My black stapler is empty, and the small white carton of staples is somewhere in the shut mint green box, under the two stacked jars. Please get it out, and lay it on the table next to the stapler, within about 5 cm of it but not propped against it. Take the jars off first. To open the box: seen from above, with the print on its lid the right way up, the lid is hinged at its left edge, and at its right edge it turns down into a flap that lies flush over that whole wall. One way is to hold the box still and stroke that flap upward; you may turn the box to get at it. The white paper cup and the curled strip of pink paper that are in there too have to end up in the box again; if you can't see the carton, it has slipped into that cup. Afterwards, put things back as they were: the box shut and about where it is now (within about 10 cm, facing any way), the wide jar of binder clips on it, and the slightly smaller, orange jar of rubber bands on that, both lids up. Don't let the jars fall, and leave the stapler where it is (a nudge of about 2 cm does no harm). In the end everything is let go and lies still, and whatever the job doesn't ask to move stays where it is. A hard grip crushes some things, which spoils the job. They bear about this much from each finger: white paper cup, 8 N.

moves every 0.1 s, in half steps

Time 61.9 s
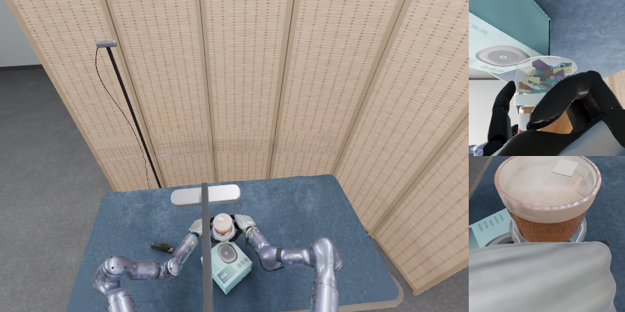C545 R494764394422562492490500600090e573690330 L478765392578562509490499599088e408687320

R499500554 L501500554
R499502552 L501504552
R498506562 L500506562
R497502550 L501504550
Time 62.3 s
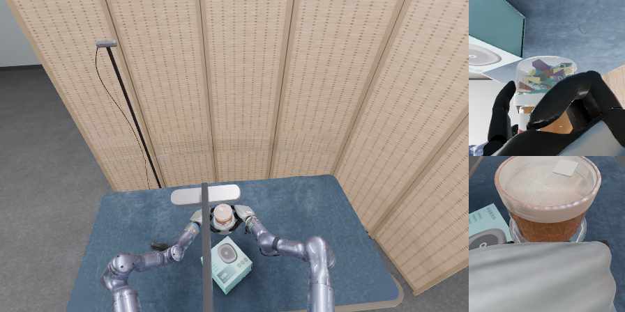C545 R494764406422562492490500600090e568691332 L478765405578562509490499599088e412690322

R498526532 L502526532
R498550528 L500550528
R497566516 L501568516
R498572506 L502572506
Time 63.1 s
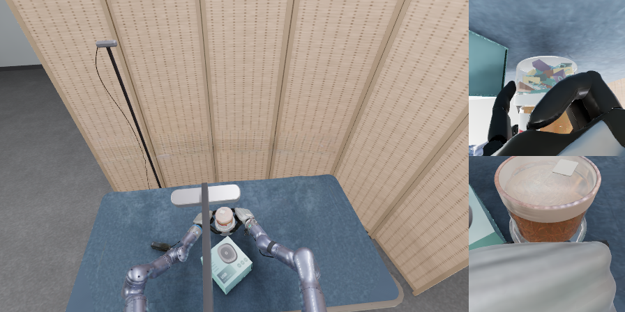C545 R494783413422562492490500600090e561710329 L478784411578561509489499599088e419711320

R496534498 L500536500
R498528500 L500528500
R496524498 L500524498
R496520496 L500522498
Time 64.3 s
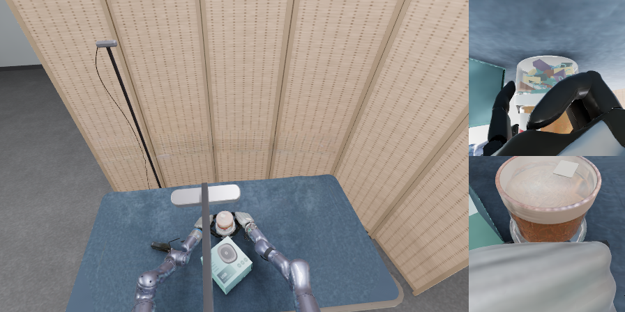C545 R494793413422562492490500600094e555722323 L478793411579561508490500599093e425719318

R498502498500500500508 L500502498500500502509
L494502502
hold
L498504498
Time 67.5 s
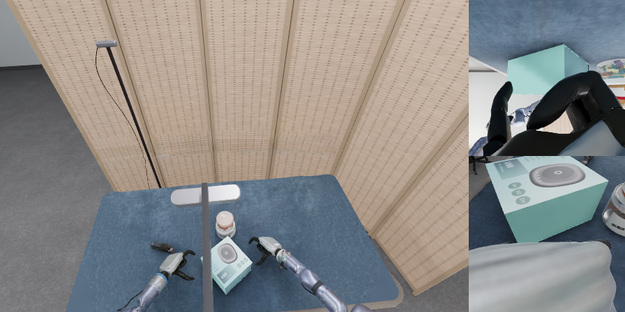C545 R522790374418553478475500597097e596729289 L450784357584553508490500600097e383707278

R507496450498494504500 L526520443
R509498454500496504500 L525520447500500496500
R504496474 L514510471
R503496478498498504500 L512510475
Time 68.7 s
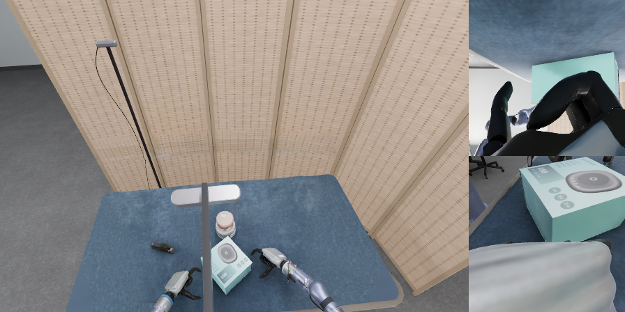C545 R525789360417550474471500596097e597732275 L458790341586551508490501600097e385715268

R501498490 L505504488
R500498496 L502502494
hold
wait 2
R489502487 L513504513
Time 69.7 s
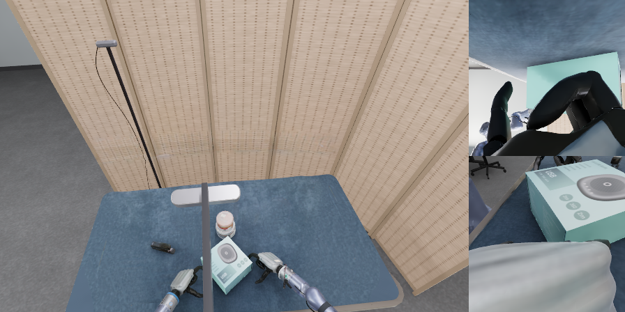C545 R520790356418550474470500595097e597732273 L463791343586551509490500599097e388719269

R498502474500510500500 L497500524500510498500
R496502470500512500500 L488502529502512502500
R496502468500510500500 L492500530502512502500
R494502468498510500500 L494500528502514502500
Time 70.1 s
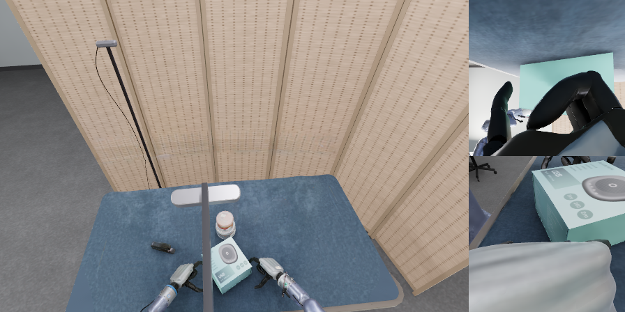C545 R520790350415550482479500598098e599730268 L462791349587549502497501600097e387716278

R490502467498510500500e512486493 L496500526502514502500
R488502469498510500500 L498500526502514504500
R486502467498510502500 L500500526502514502500
R484500467500510502500 L502500526502514502500
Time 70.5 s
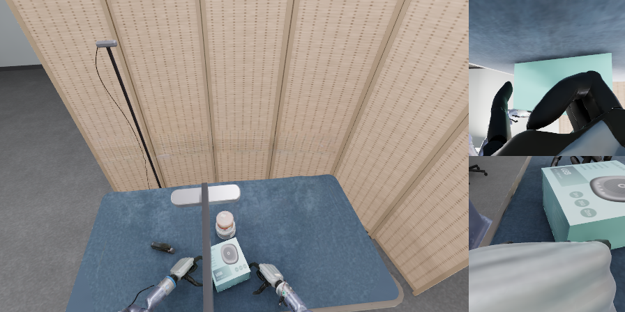C545 R519790344415551488486500599098e600728265 L461791355587549495506500600097e388713287

R482500469500510502500 L503500524502514502500
R485500481498506502500 L503500514500508502500
R491500491 L504500504
R509498511500498504500 L490494497500498500500
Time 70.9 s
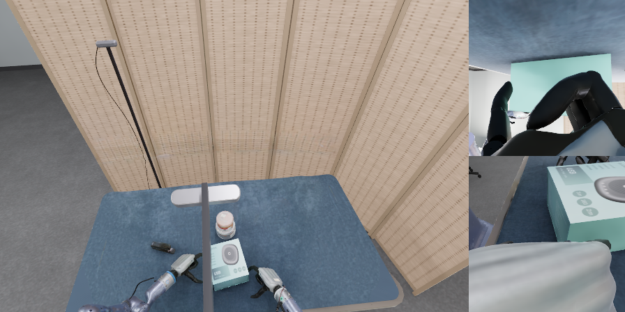C545 R517790342414550492491500600098e598730262 L461791357586550491510500600097e389711292

R524498526 L476488493500494500500
R521498549500496508495e493508514 L480482497500484500495
R502496564497494518495 L494480502500474500495
R493496544499494512500 L500486502498480498500
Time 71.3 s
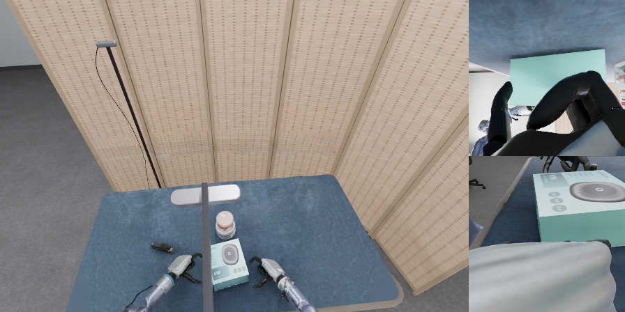C545 R520789351410542489489500599098e595733262 L458788357586552500501498600097e386711284

R494500538499494510491 L502486500496482496491
R493498548499496514495 L504484504500480500495
R493492550497498516500 L508482500498480494500
R490492525497498510500 L504490502498486494500
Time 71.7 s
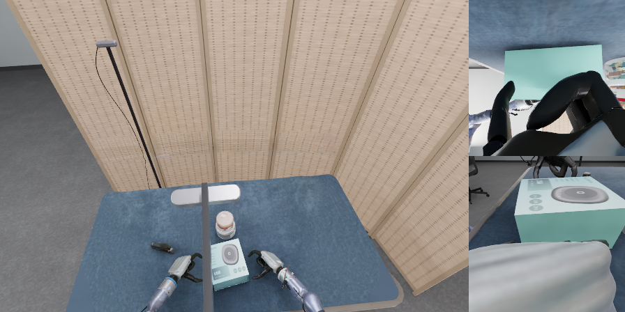C545 R519789360407535486486500599089e585741265 L459785357586551511487500599089e386715277

R493494522500498508489 L500492504498490498489
R495498524500498508495 L502490502498490500495
R494494526500498508496e500502532 L502490502500490498495
R495496520500498508500e506496530 L502492502500490498500
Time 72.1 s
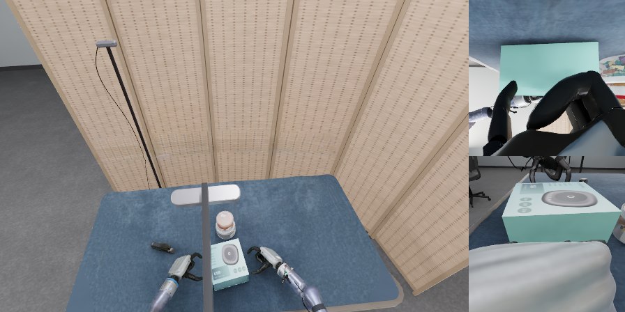C545 R518789364406531485484500599083e583742270 L460784357585550516482500598083e387716276

R497498518498498508500 L502494500500492500500
R497498516498500506500 L502494500498494498500
R497496516500498504500 L500496500500494498500
R497498514 L502496502500494500500
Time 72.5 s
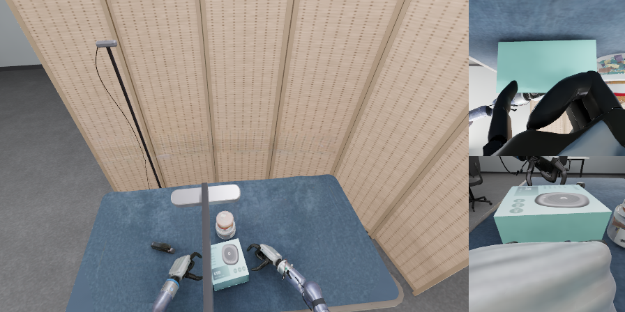C545 R518789368405527484483500599082e583742274 L460783357584550520477500597082e387718275

R497496512500500504500 L502498500
R496498506
Re506496506
Re508496506
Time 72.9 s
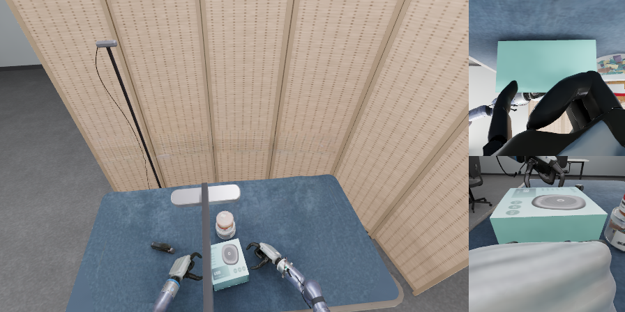C545 R518788369405526484483499599082e583742276 L460782357584550521476500597082e388718275

hold
hold
hold
hold
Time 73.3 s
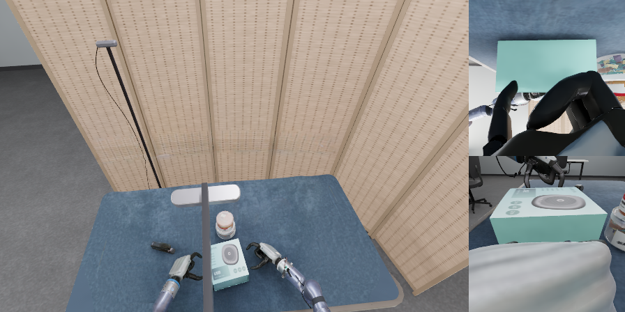C545 R518788369405526484483500599082e583742277 L460782357584550521476500597082e388719275

hold
R480500503500492500500 L520504497500490500500
R458502505500484500500 L540510494500482500500
R458496501500488500500 L544506495498488494500
R472496496 L522502503
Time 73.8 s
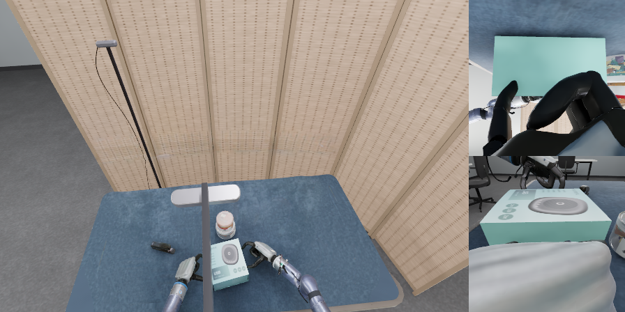C545 R512788370406526478478500597082e583741281 L466784357582550528468500595082e393725275

R484498493 L510500505
R487496491 L510498501
R487476491e525482510 L512498499
R489458491500494502500e541470513 L512498499
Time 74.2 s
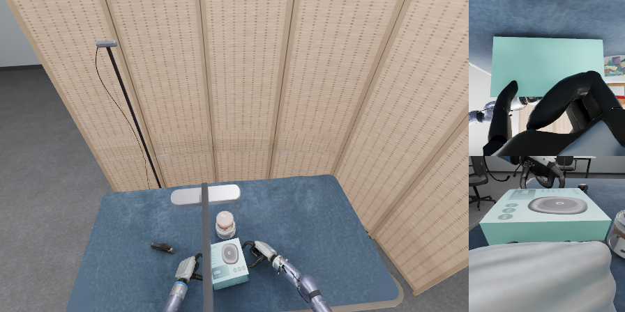C545 R513787371406528479478501598082e586739282 L465784357581551529467500594082e393726276

R489444491500494504500 L510498499
R487444491500496504500 L510498497
R483444491 L512498497
R481446489 L512498497
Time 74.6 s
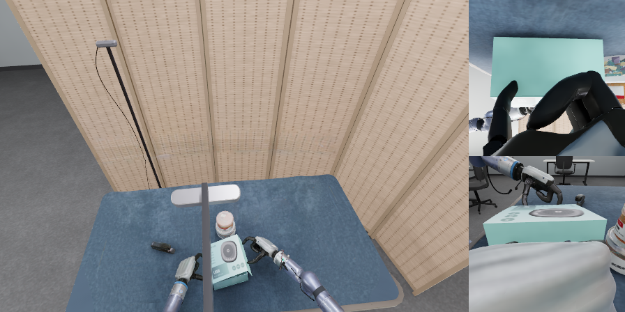C545 R513776371406527479479500598082e595732285 L465784357581551529467500594082e393726276

R481446487500494502500 L512498497
R479448487500494502500 L512498497
R479454487 L512498497
R481462487 L512498497
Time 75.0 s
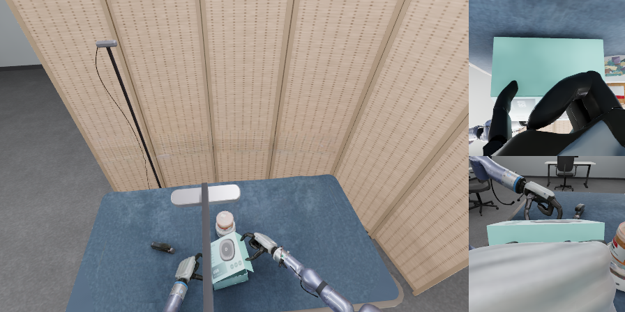C545 R511766370406526479478500597081e601723290 L465784357581551529467500594082e393726276

R483470489 L512498497
R487484489 L510498499
R487486489 L508498499
R485484489 L508498499
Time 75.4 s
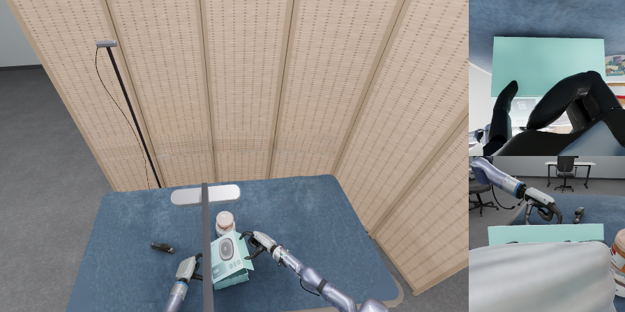C545 R510762370406526478478500597081e603718292 L466784357582550528467500594081e394726276

R485482489 L506498498
R487484489 L506498498
R487486489 L504498498
R487486489
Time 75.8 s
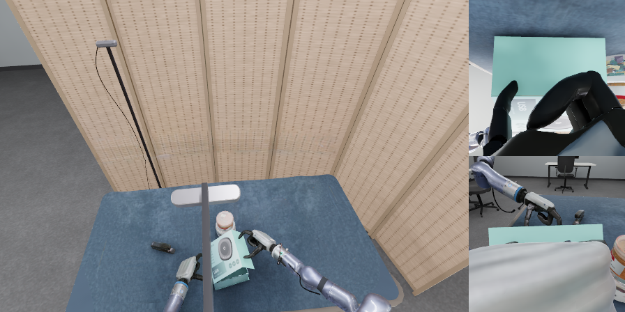C545 R509759370406526478477500597081e604715294 L466784357582550528468500595081e394726276

R487490489
R489496489
R491498489
R491498489
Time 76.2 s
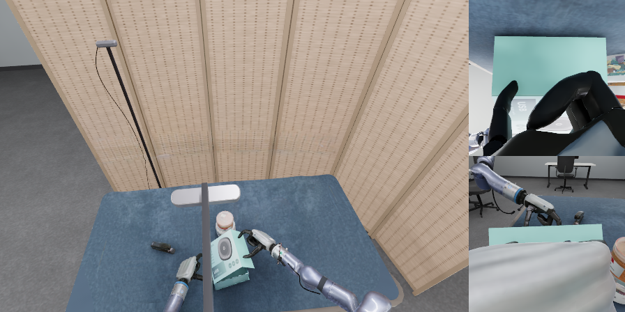C545 R508758370406526478478500597081e604713295 L467784357582550528468500595081e394726276

R491500489
R493500490
R493500490
R493500490
R493500490
R493500490
R493500490
R493500490
R493500490
R493500490
R518510499 L492500500
R544518507498498502500 L486500497
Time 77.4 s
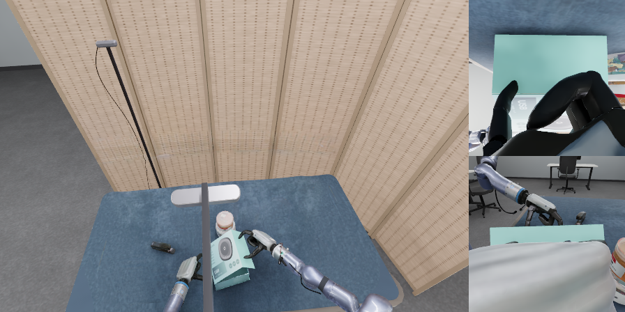C545 R511759370406526477476500597081e603716292 L467783357583549527469500595081e393726276

R551540513497510510500 L476504497
R543552517499518518500 L468508498
R528544508497514516500 L472508500
R527540512497516516500 L474506500
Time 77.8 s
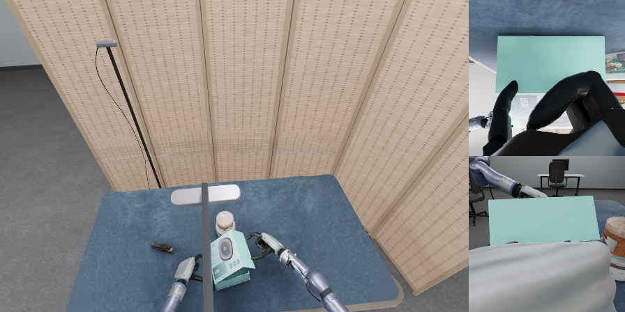C545 R519769372402517485485499599081e596732280 L465783356583549527469500595081e392724275

R533550516497518518500 L472506498
R529546512495516516500 L472506500
R512524505499508510500 L470502500500500504500
R502518502 L468498498500502502500
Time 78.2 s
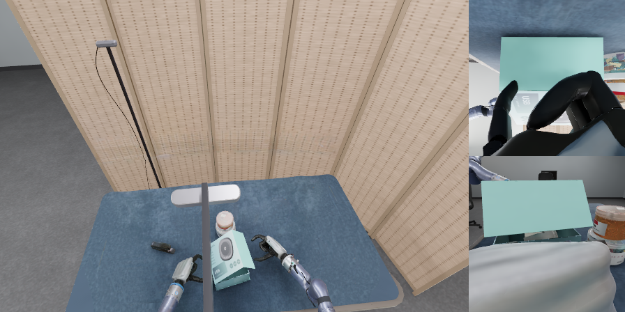C545 R522776374401509493493500600081e586740275 L464782355584548526471501596081e390722274

R488512497 L460496498500506502495
R472502492 L460494498500508500495
R465500490e500500496 L456492501502508502494
R466504492e500500498 L458490499502510502500
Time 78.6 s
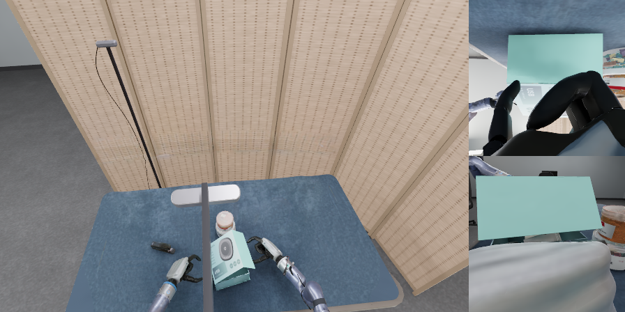C545 R517778372401509493493499600081e584742274 L459779354587545519477502597075e385715272

R468502492 L458488499502510502495
R467500490 L458488499502510502500
R480490495 L458486501502510502495
R496482500 L458486501502510502500
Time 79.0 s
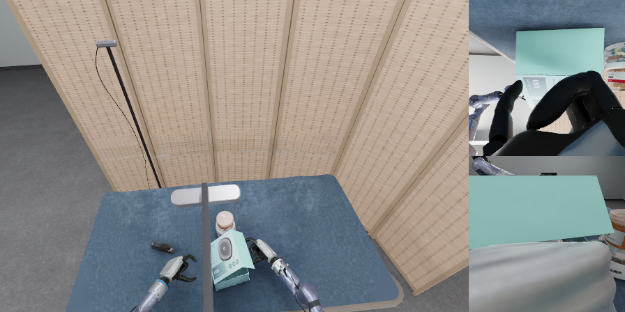C545 R511776371401508493493500600081e584742274 L453775352590542511487503599067e382706272

R492460500500498502500 L464488502504510502495
R482442497498494504500 L468492500504510504500
R478444495500494504500 L472490502504508502500
R476450495500496502500 L470488504504506502500
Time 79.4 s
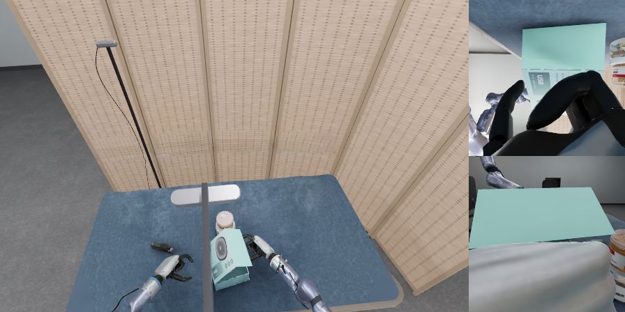C545 R507765370401505490490500599081e591737278 L449773351591540504494503600063e380699276

R470444492500494504500 L470488502504506500500
R470448492500494504500 L472488504504506500500
R462460492500496504500 L472488502504508502495
R451464489500496504500 L472484502504508500495
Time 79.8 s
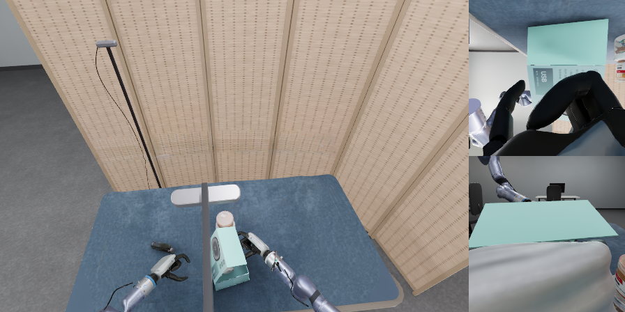C545 R499755368401501485485500599081e594732284 L446770350592538499500503600059e380694279

R455470487 L474486502504508500500
R453486487500498502500 L476486503504508500494
R443496486 L474484502504508500495
R439496482 L474486502504506500500
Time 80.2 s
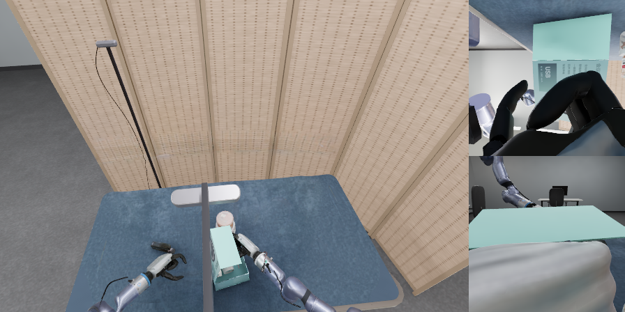C545 R488752364401500484484500599081e591733289 L443768350593536493506503600053e380691282

R439496482500498500500 L474486502504506500495
R435500484e468508536 L474484502504508500495
R437496484 L476484503506508500500
R439498484502496498500 L478484503504508498500
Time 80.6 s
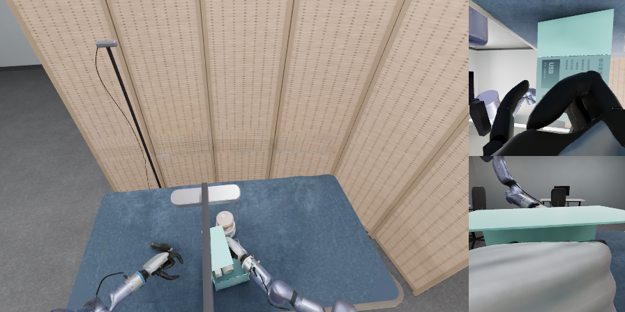C545 R475752361402500482482500598081e584735295 L439766349593535488512502599049e381690284

R437498484 L476482501504508498500
R441500482500496500500 L478484503504508500500
R441502482500494500500 L484490503
R439508486500494500500e458498537 L490494503
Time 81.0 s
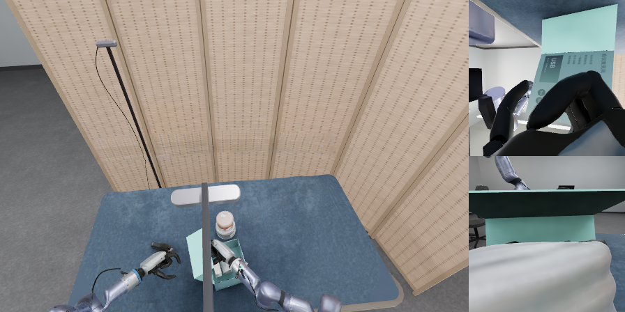C545 R462752357402499479479500598081e576737300 L437764349593534484517502599049e381689286

R441510484e460496538 L492494503
R449514487502496498500 L492494505
R502514500 L492496505
R551512515 L492496505
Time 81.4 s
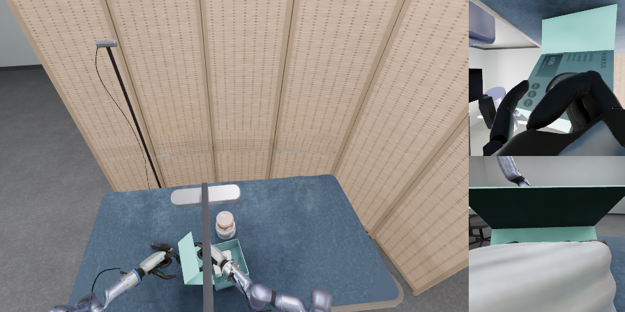C545 R457755355403499476476500597081e573736304 L437764349593534484517501599049e381689286

R553512519e542478505 L494496504
R547508511505500482500e542450539 L498498502
R554510505510498465500
R571512514508502464500
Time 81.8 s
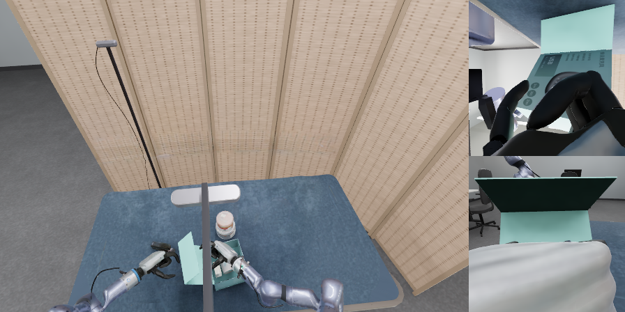C545 R468757357404515475475500597081e582726310 L436763349593534485516501599049e381689286

R571516512508502464500
R571516512508502464500
R571512510508502464500
R573514511508502462500
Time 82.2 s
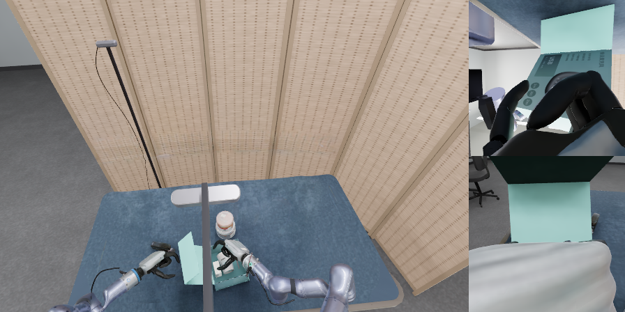C545 R482760359412541477475500597081e588712316 L436763349593535485516500599049e381689286

R571514510508502464500
R571514512508502464500
R571512510508502462500e501432520
R544506509505502478500
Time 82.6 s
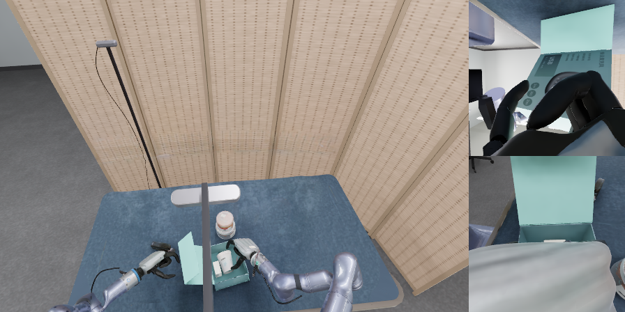C545 R495762360424561480475501597081e590699320 L436763349593535485516500599049e381689286

R538506506505502482500
R544508505505500478500
R544506509505502478500
R526504506505502488500
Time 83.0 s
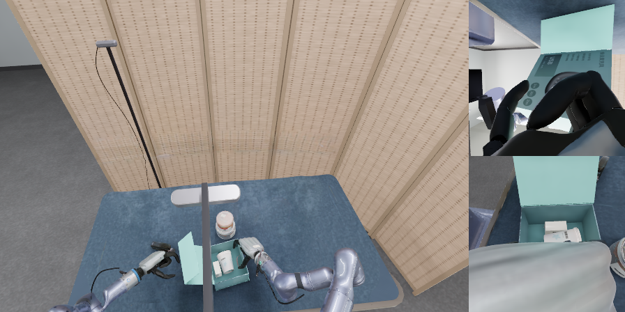C545 R503764361433572483476500597081e589693322 L436763349593535485516500599049e381689286

R520504503503502490500
R524504503503500488500e494480506
R524502505503500488500
R520502505503502490500
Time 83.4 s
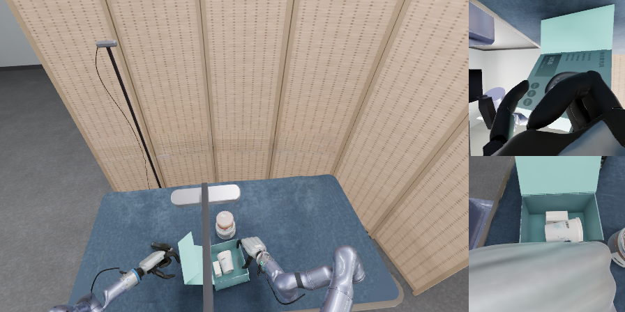C545 R507765361439577484476501597081e588690322 L436763349593535485516500599049e381689286

R518502503502502492500
R518502503502500492500
R518502503502500492500
R516502503502500492500
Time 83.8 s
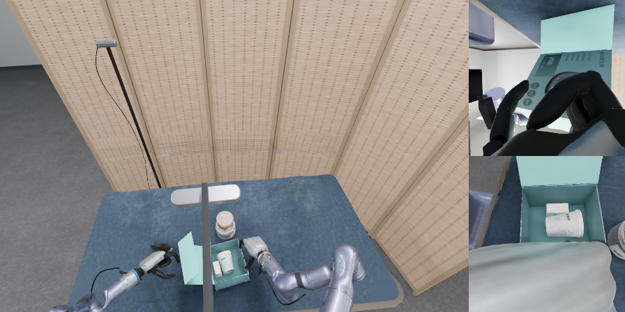C545 R509765362443580485476500597081e588689323 L436763349593535485516500599049e381689286

R510500503
R504498502
hold
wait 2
R472498498495502488508
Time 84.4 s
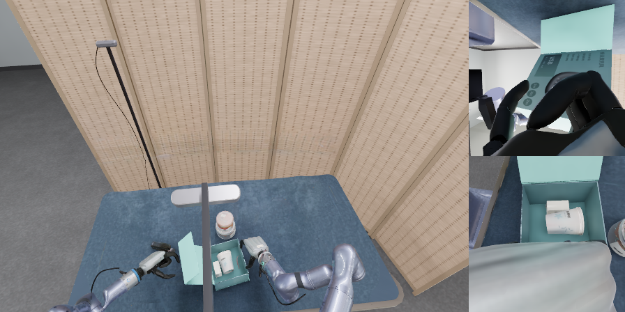C545 R510766362446583485476502597081e585688324 L436763349593535485516500599049e381689286

R442496496489502477508
R434492494489500481500
R438496494489502481510
R434498494487502477510
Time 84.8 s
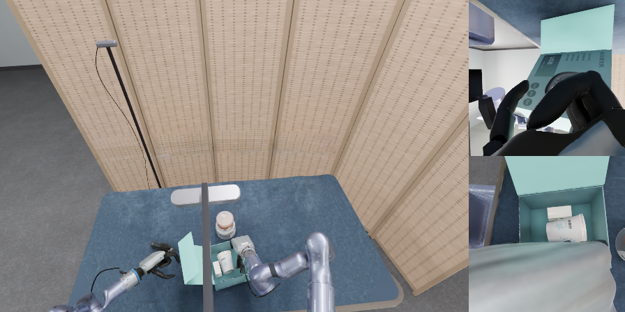C545 R498765361460589479478513597086e564682332 L436763349593535485516500599049e381689286

R434494492489500481506
R436498492487502479511
R432504492486504473510
R443502488487502483506
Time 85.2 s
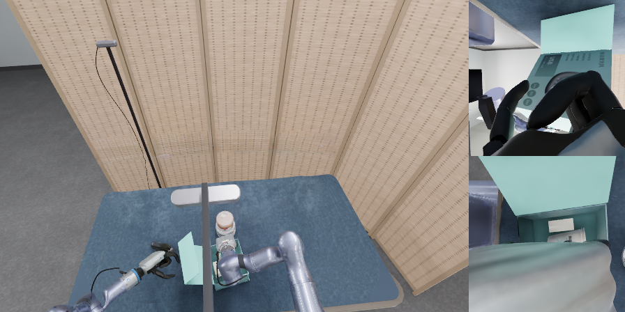C545 R485765360475592471482524595094e543679333 L436763349593535485516500599049e381689286

R459522487491502489506
R464542494495502490506
R475562488496500494505
R493570492
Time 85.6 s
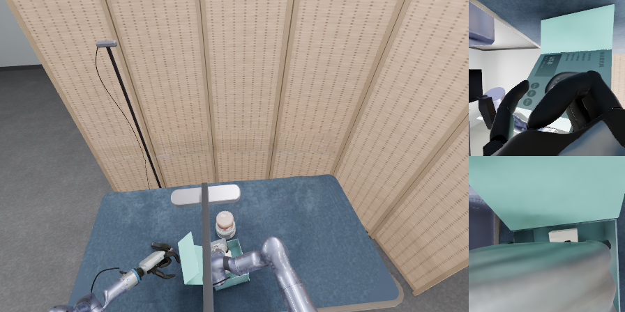C545 R479774359480593468484529594097e532684331 L436763349593535485516500599049e381689286

R502554496
R500542498
R498542500
R502546498
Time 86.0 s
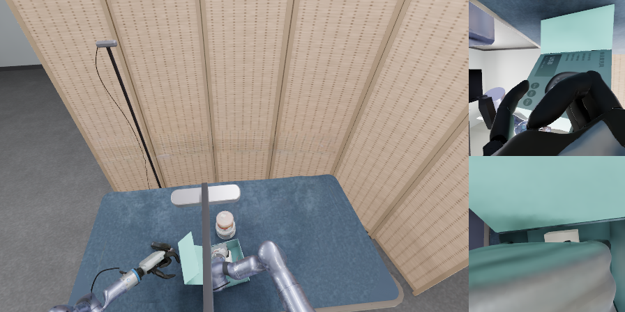C545 R479783358480593468484529594097e531690330 L436763349593535485516500599049e381689286

R500544498
R504526500
R508508502
R512500505
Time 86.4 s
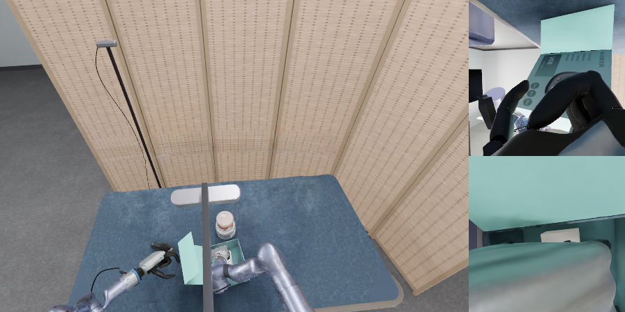C545 R480788358480593468484529594097e531693330 L436763349593535485516500599049e381689286

R516498507
R518498507
R520496507
R520496505
